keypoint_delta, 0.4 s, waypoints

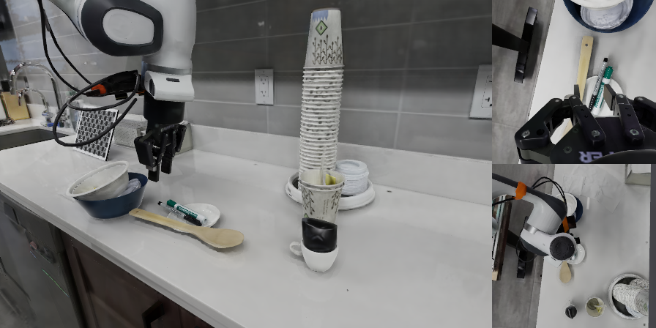R -188 211 567, -22 97 9, 34 0 94, 40. Camera 348, -1 34 94, 100 4 0

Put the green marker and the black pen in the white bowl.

R516568532472490536494492514
